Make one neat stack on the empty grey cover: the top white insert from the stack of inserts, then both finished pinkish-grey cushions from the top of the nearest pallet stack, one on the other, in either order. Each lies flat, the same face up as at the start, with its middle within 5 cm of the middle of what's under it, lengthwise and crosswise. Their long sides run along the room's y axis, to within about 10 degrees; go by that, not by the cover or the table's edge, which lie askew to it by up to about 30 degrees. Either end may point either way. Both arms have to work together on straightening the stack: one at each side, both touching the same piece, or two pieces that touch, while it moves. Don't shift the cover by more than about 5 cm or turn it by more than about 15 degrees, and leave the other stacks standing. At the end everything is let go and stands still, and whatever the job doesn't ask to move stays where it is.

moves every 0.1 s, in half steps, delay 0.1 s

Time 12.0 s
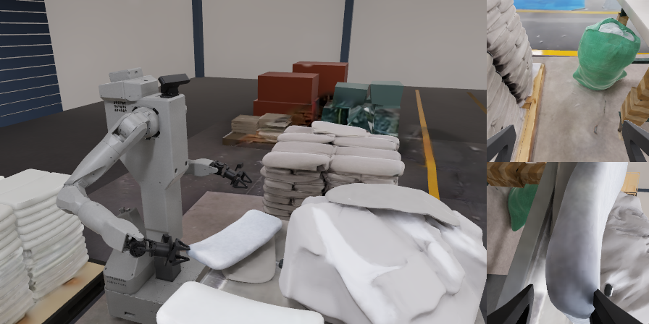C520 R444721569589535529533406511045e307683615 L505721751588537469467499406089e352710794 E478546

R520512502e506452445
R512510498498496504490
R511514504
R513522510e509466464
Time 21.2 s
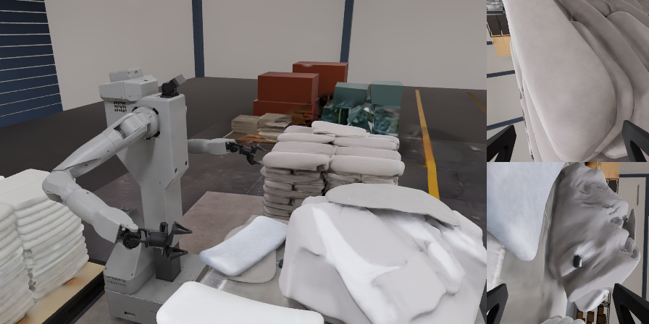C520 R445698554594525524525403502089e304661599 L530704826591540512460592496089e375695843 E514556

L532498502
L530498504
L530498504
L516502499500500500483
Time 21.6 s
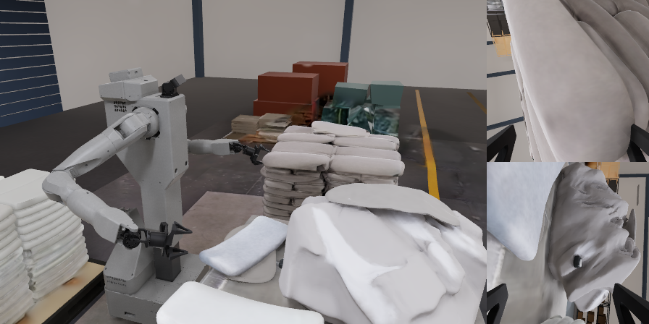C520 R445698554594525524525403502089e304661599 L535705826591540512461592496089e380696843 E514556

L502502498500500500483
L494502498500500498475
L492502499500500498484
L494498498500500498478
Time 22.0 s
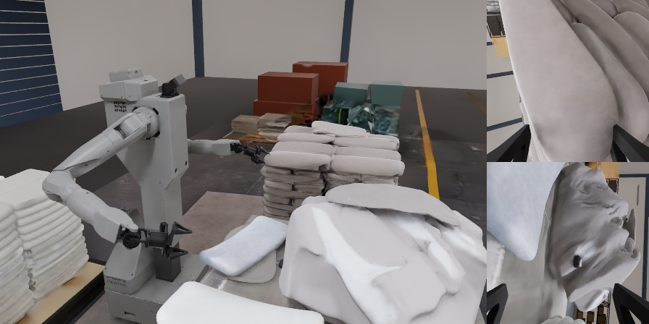C520 R445698554594525524525403502089e304661599 L536706826591540511460592496060e381696844 E514556

L498494498500500498486
L500492500500500498460
L500494500500500498460
L502492500500500498460
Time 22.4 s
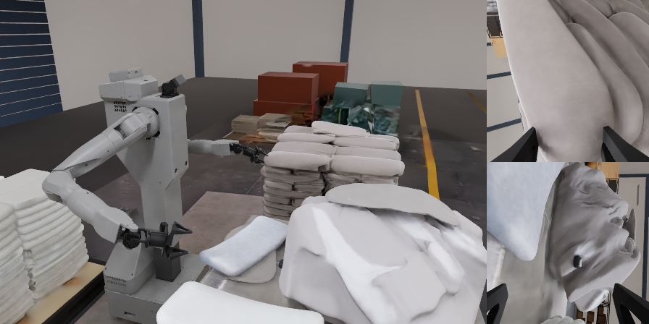C520 R445698554594525524525403502089e304661599 L535707826591541511459591496049e380696844 E514556

L502492500500500498460
L502492500
L502488500
L502484500500500496490
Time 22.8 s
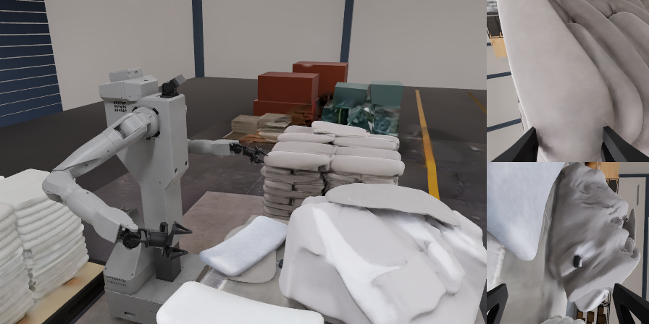C520 R445698554594525524525403502089e304661599 L535707826591541511459591496049e380696844 E514556

L502474500500500494490
L502468500501500492490
L502466500501500492490
L502466500501500492490
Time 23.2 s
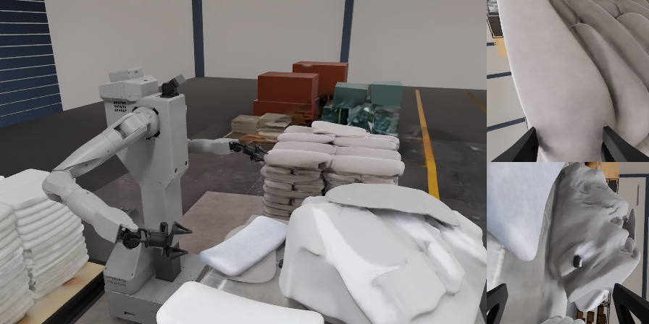C520 R445698554594525524525403502089e304661599 L535703826592539511462592496049e380696844 E514556

L502478502502500494490
L502488502
L502494502
L502494502
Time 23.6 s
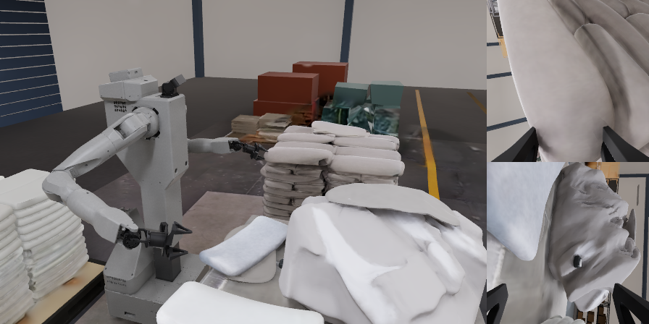C520 R445698554594525524525403502089e304661599 L535700826592537511464593497049e380696844 E514556

L502496502
L502496502
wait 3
L489498489500506500490
L478498475500510500490
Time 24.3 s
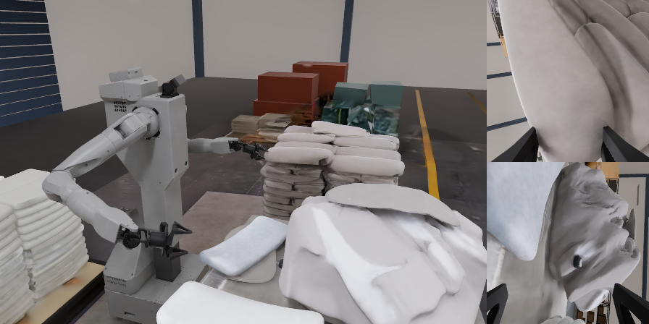C520 R445698554594525524525403502089e304661599 L535699826593536510464593497049e379696844 E514556

L463498456498518498490
L454504445498524500490
L450504441498526502490
L454502443500526502490
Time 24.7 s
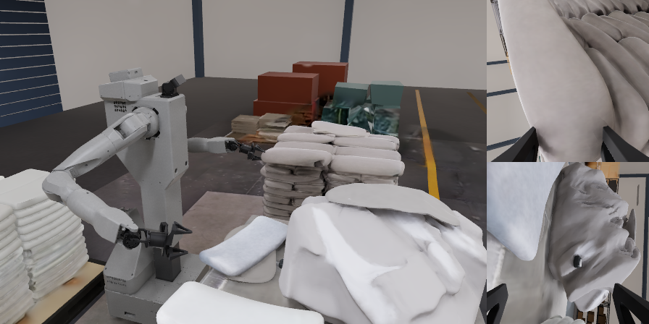C520 R445698554594525524525403502089e304661599 L529699817594535497465594502049e373693845 E514556

L460496440500526500490
L462494438498526500490
L466496434498526502490
L469494432500528500490
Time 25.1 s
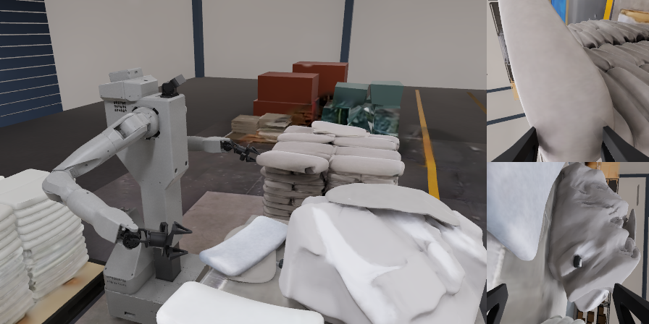C520 R445698554594525524525403502089e304661599 L521698805592535481466594508049e367690847 E514556

L473492428500528500490e496498500
L475492429500526500490e500504496
L479494429498524500490
L483494429498524500490
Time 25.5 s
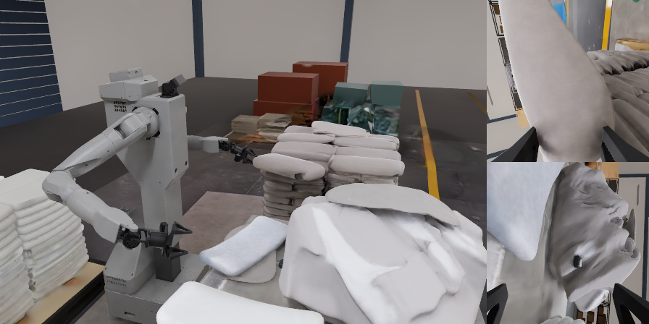C520 R445698554594525524525403502089e304661599 L515697791586535464468594514049e367688849 E514556

L487492427500526500490
L491486424500526498490
L495486424498524498490e538506505
L495490424498524500490e542510501
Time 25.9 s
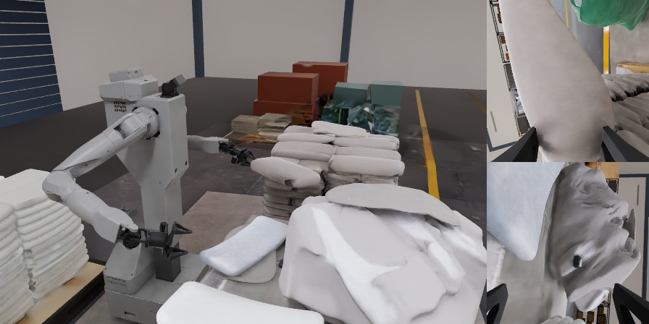C520 R445698554594525524525403502089e304661599 L512697777579535449471594520048e371688851 E514556

L499492426498524500490
L501494428500524500490
L505494429500522500490
L505494429500522500490
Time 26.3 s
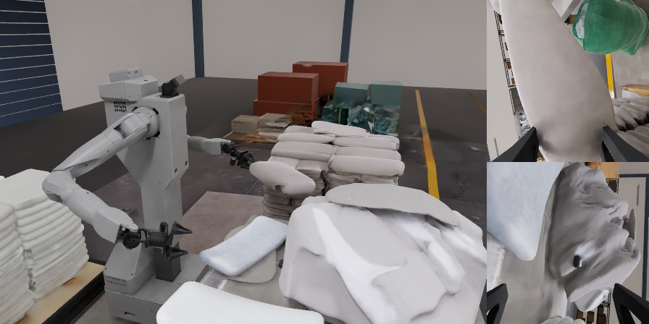C520 R445698554594525524525403502089e304661599 L512696762569534437475594524048e380690851 E514556

L507492429498522500490
L509492429498522500490
L511492429500520500490
L514492431500520498490
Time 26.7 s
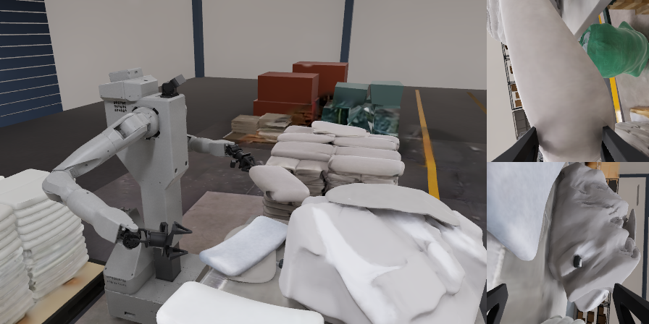C520 R445698554594525524525403502089e304661599 L512697748559534427479594527048e392692850 E514556

L516490431498520498490
L516490431498520500490
L518490431498520500490
L518488431498520500490
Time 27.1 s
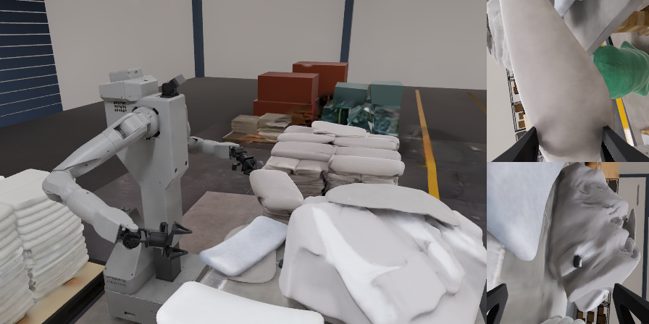C520 R445698554594525524525403502089e304661599 L514697733547534419483594530048e405695846 E514556

L518490431498518500490
L517490429498518500490
L515490427498518500490
L517488427498518500490
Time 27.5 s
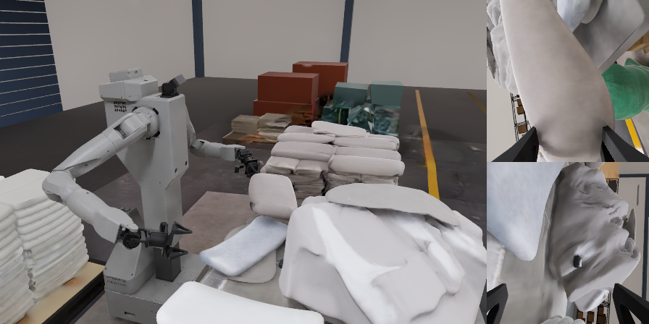C520 R445698554594525524525403502089e304661599 L516697720536534413488594532048e417698839 E514556

L517486427496518500490
L515488427496520500490
L513490427496520500490
L513490427498518500490
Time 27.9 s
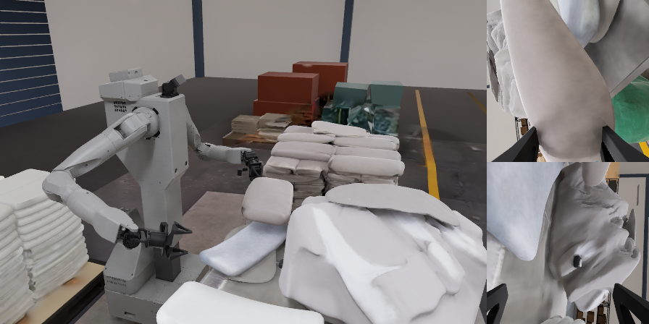C520 R445698554594525524525403502089e304661599 L519697706524534409493594533048e428701828 E514556

L513490425498518502490
L511492423496520502490
L511494423496520502490
L509498425496518502490
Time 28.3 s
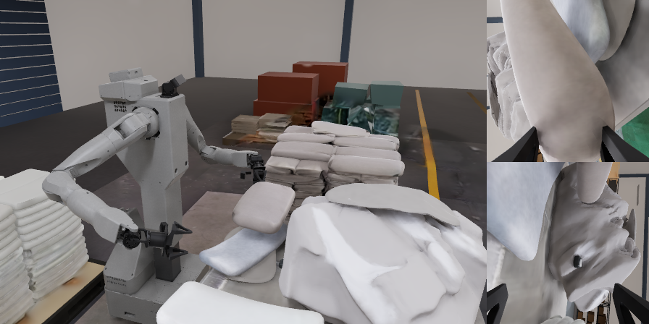C520 R445698554594525524525403502090e304661599 L521698692511534407497594534048e439702817 E514556

L505502426496520500490e559486452
L505504424498520500490e561480456
L507506429500520500490
L514504433498518500490
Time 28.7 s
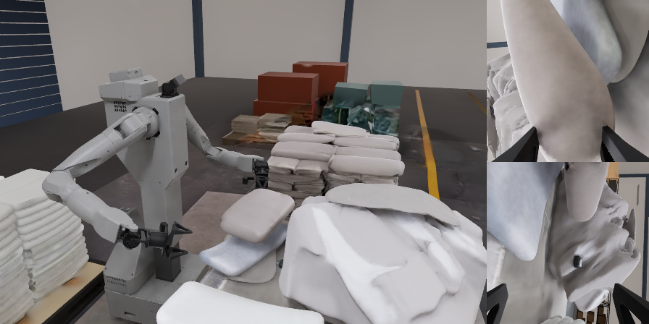C520 R445698554594525524525403502090e304661599 L521701678497534406502594534048e449700807 E514556

L503508428496518502490e553478448
L493514424496520502490e555472454
L499504458498512500490
L510498465498508500490
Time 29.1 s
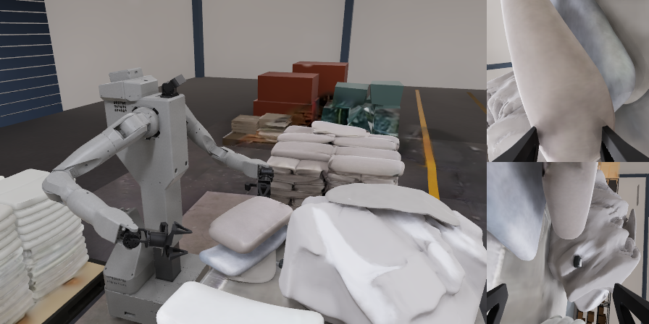C520 R445698554594525524525403502090e304661599 L520706665485534407506594533048e458697798 E514556

L503502460496510502490e539472477
L495514454498512502490e545466477
L496502474500508500490
L511492483498502502490
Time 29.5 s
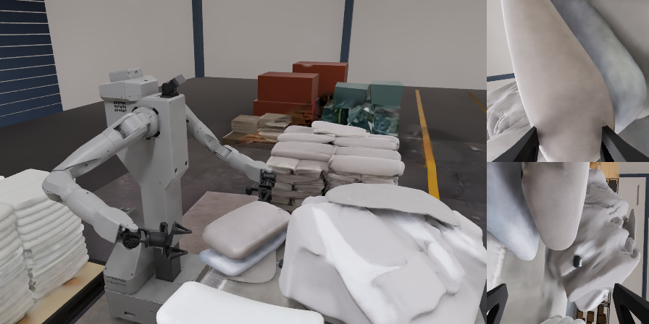C520 R444698554594525524525403502090e304661599 L519709658478534409509594533048e464693793 E514556

L507496480496504502490e530472494
L494504476496506502490e534468496
L497502484
L511492489498502500490
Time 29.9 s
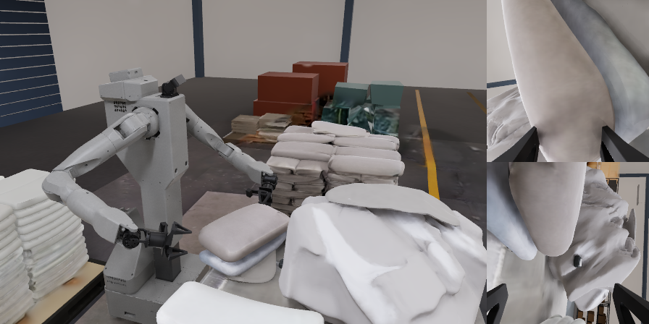C520 R444698554594525524525403502090e303661599 L519711654474533409510594532048e469688791 E514556

L507496485e528472494
L499500482498504502490e532468496
L499494484
L512488493
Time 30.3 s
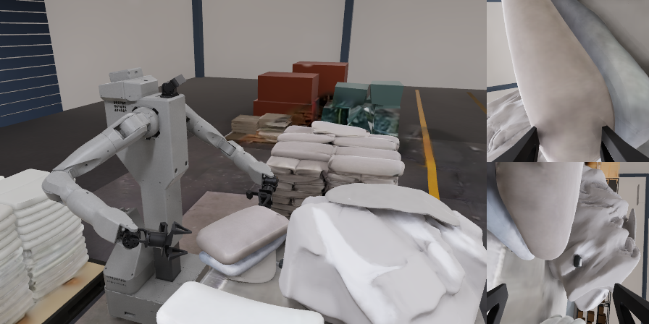C520 R444698554594525524525403502090e303661599 L518712652472533410511594531048e472685791 E514556

L506492496e510490497
L498496494e508492499
L502494498
L504492500
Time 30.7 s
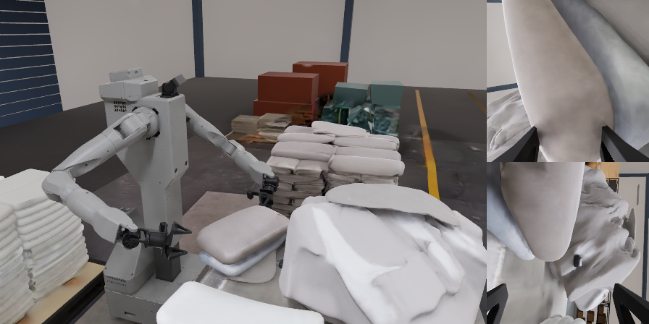C520 R444698554594525524525403502090e303661599 L519712651472533410511594531048e474683790 E514556

L504492500
hold
hold
hold
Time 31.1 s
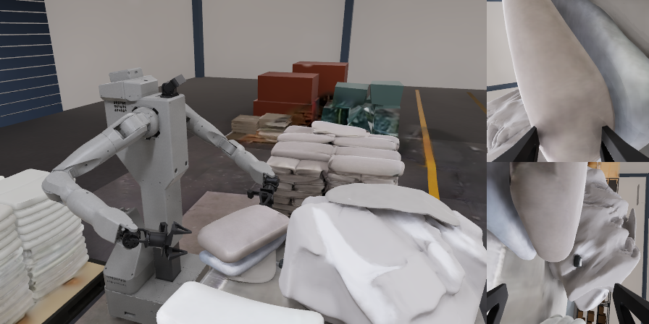C520 R444698554594525524525403502090e303661599 L519711651472532409510595530048e474683790 E514556

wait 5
L498508500
L498518504502498500490
L496524504504496500490e509488511
L496528506e511482515
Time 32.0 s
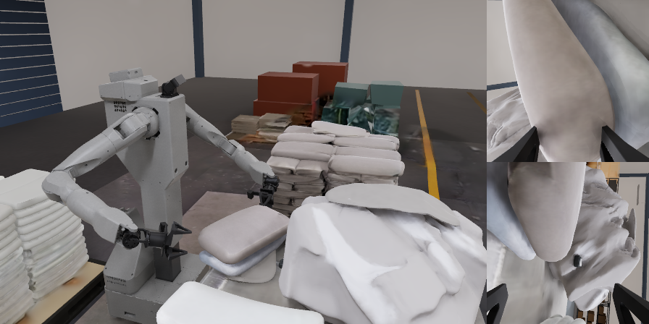C520 R444698554594525524525403502090e303661599 L519712651473532409509595531048e474683790 E514556

L499520510502498500490
L507508508500496500490
L504500504500496500514
L498490498500498500512e515480509
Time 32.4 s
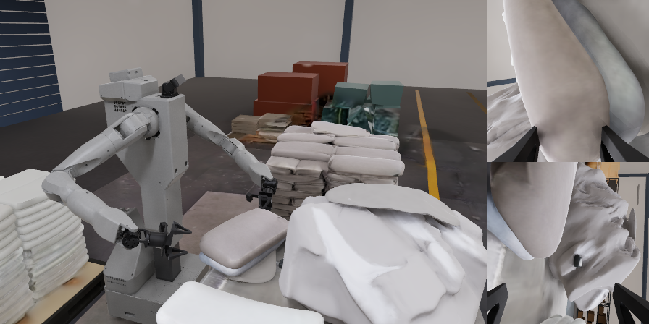C520 R444698554594525524525403502090e303661599 L519716652475534409509594533048e475681793 E514556

L498484502500500500526e521472513
L507484510504502498518
L516482527502500498521
L513494541504500498513
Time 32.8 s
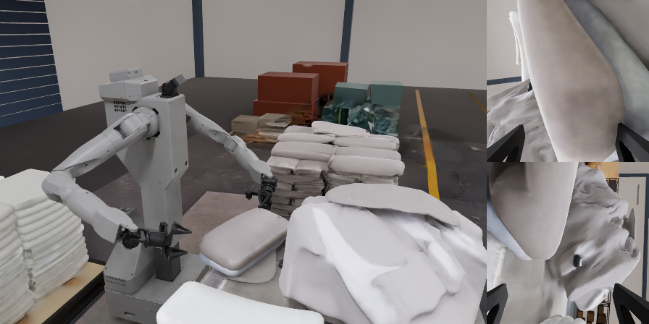C520 R444698554594525524525403502090e303661599 L519711652475531408507595531077e478678795 E514556

L514494555504500498510
L514496557e509468549
L511500547e513466541
L515470539506500496500
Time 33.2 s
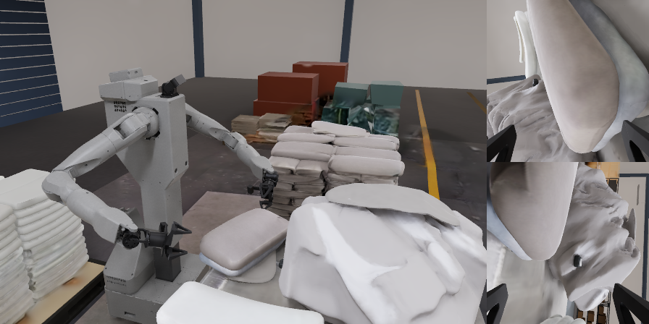C520 R444698554594525524525403502090e303661599 L521708661475531408507595530088e479674802 E514556

L514436533
L507456520
L509492513
L503520508506500500500
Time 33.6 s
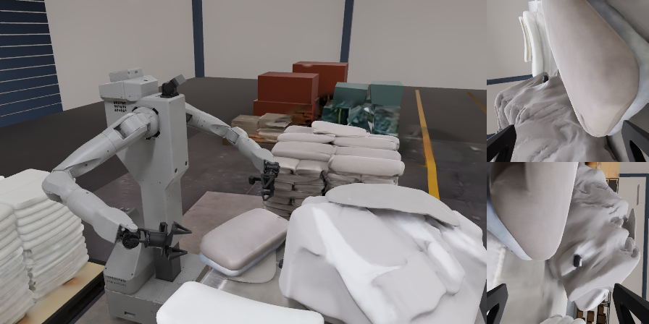C520 R444698554594525524525403502090e303661599 L523696665476530408508595529089e481668808 E514556

L494530506508502499500
L496524506506500500500
L498518504
L498512502
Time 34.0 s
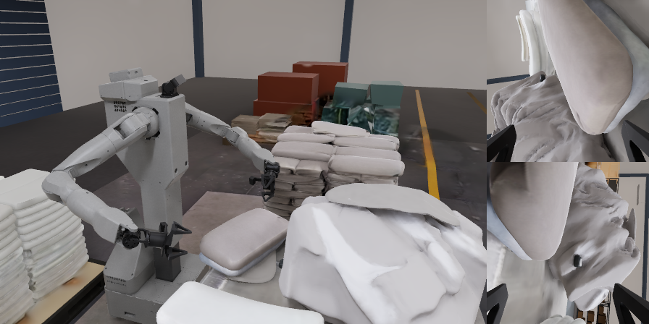C520 R444698554594525524525403502090e303661599 L523698665476532408508595531089e481668808 E514556

L498508502
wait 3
Le500500498
L502498500e500502498
L504494498e498504498
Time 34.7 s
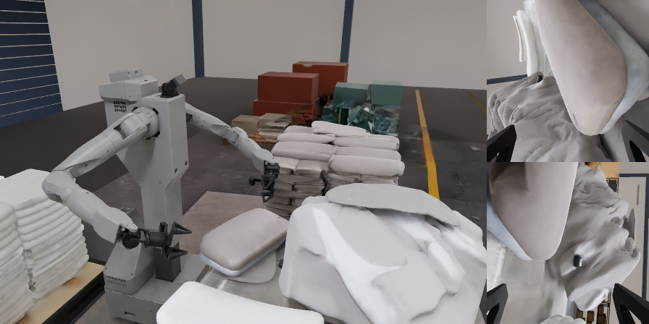C520 R444698554594525524525403502090e303661599 L523699666476533409508594532089e481668808 E514556

L506490498496498500500e496508498
L508484495494496500500e492512499
L508484497494494500500e490516499
L510486497496494500500e488518499
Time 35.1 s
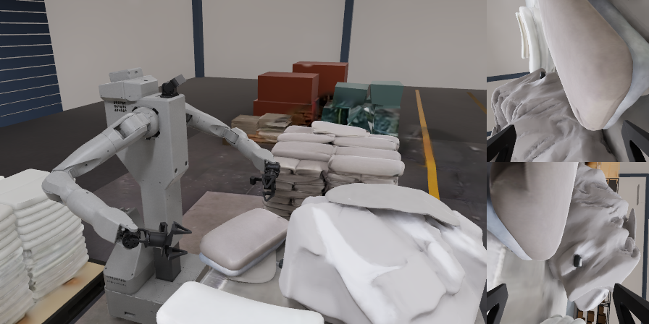C520 R444698554594525524525403502090e303661599 L525697666478531408508595530089e480670808 E514556

L512484497494494500500e486520499
L514480499492492501500e486522499
L518478503492490501500e482524499
L520478507494488500500e480526501
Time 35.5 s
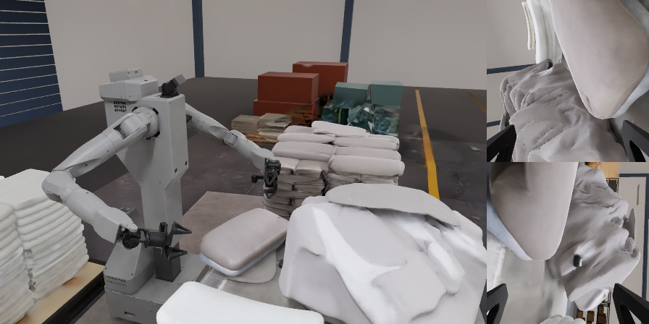C520 R444698554594525524525403502090e303661599 L529692666483527405507596526089e477673808 E514556

L523478510494488502500e478528499
L525478514492488503500e476530500
L529480518490486503500e474532502
L532482524492484503500e470532504
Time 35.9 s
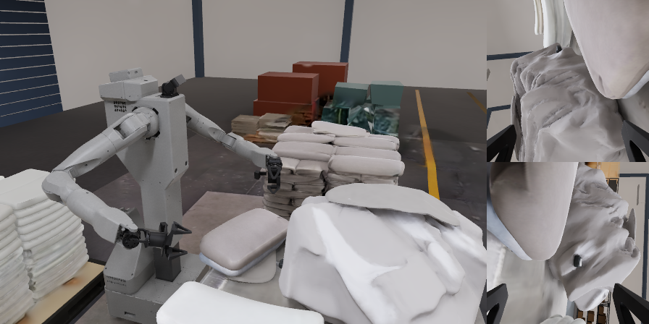C520 R444698554594525524525403502090e303661599 L535686669492522403504598521089e473679808 E514556

L534484532494482502500e468532504
L539482539492480503500e466534506
L543486547492480503500e464534506
L544492555494480504500e462534507
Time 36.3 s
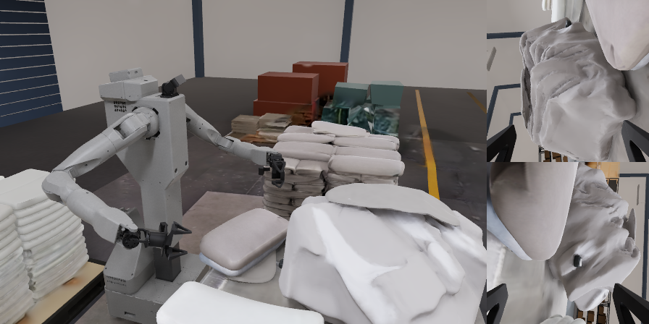C520 R444698554594525524525403502090e303661599 L544681677505516401501599516089e467685810 E514556

L544496563494478504500e460534509
L545496571492476505500e459534511
L546502581494476506500e457532511
L546508589496474506500e455532511
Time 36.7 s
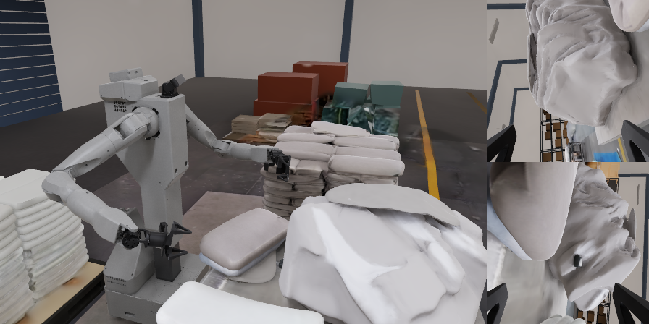C520 R444698554594525524525403502090e303661599 L555678692521512403497599512089e460691811 E514556

L547510599496472506500e453530513
L541514605496472506500e451530513
L538520616498472506500e449528516
L534524624499472508500e447528516
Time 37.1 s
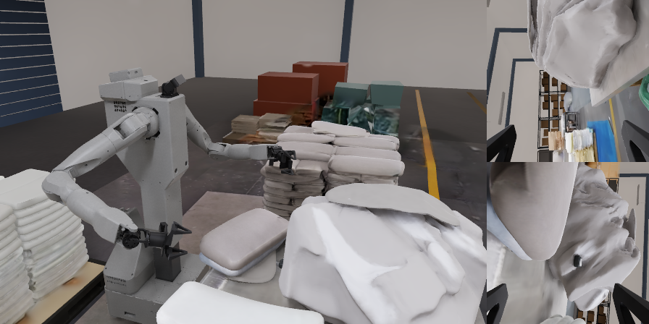C520 R444698554594525524525403502090e303661599 L565678713540511409492599508089e451696814 E514556

L531528630499472508500e447526516
L525530637501470508500e445524518
L520534641501470510500e443522520
L512534648501470510500e443520520
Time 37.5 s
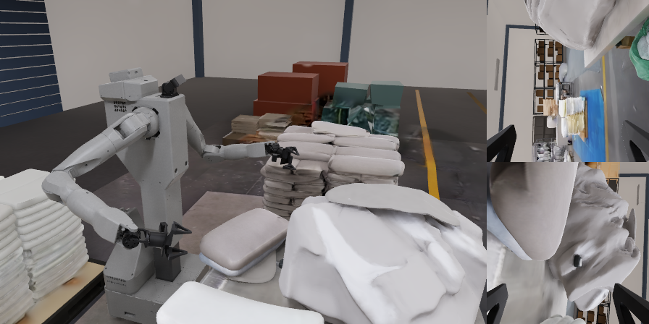C520 R444698554594525524525403502090e303661599 L573681742558513420486599506089e441701818 E514556

L506534652503470508500e441518520
L498536654503470508500e441516520
L491538657505470510500e441514520
L483536658505470510500e441510522
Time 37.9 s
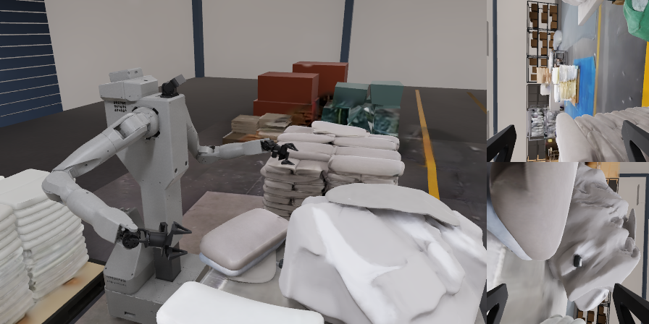C520 R444698554594525524525403502090e303661599 L575686774574517434481598504089e430703822 E514556

L475532656505470510500e441508522
L468530655505470510500e441506520
L462530653505472510500e443506520
L456528647505472510500e443502520
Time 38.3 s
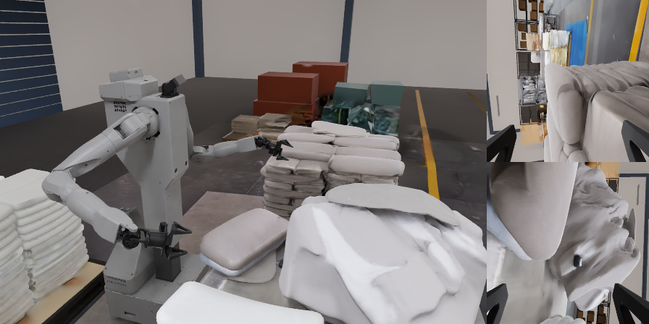C520 R444698554594525524525403502090e303661599 L570690808585524453474597502089e419705827 E514556

L452524644507472510500e445500520
L447518638507474508500e447500518
L445514632507476508500e451498517
L442512624507478508500e453496517
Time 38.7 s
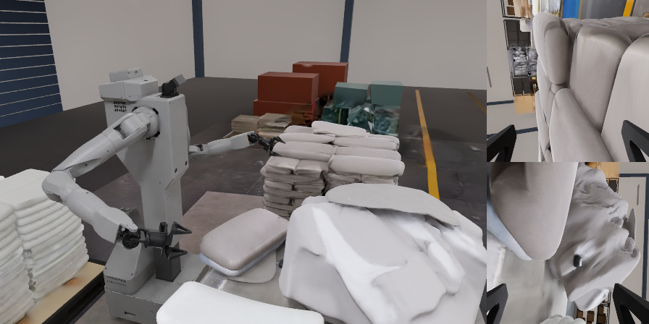C520 R444698554594525524525403502090e303661599 L561693838591530471469595501089e409705831 E514556

L442510616507478508500e455496517
L443506608505480508500e457494515
L445504598504482506500e461494513
L446500590504482506500e463494513
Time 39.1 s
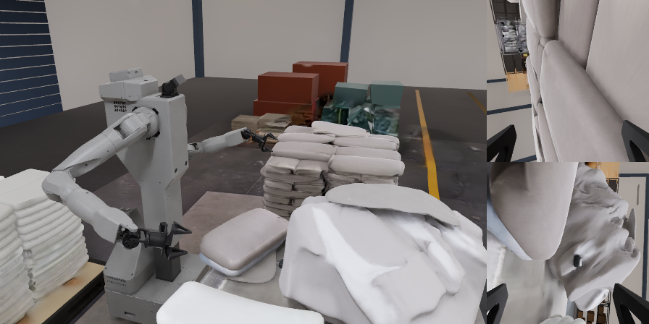C520 R444698554594525524525403502090e303661599 L550693862593535486465594500089e401704834 E514556

L449500580504484506500e467494510
L455498569504486504500e470494508
L460498559504488504500e474496508
L465498548504490504500e478496505
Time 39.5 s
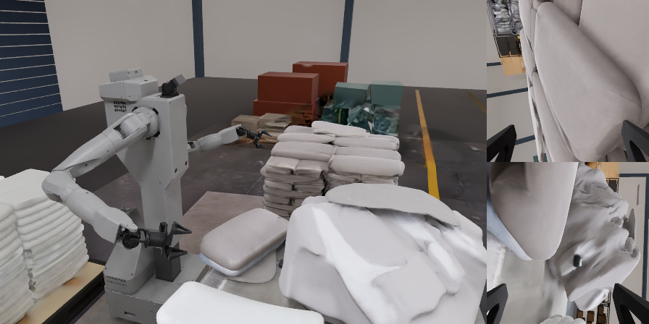C520 R444698554594525524525403502090e303661599 L541692877592538498462593499089e395702836 E514556

L471498538502492502500e482496505
L478498528502494502500e486498503
L487500515e492498501
L494500506e496500500
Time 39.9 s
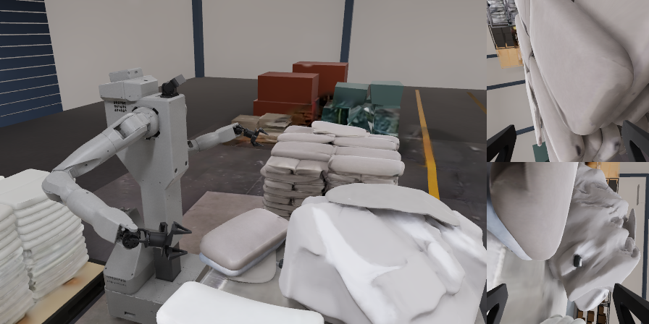C520 R444698554594525524525403502090e303661599 L536691884592539503461592500089e392702838 E514556

hold
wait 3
L516518501
L536536502
L546546501498498500500
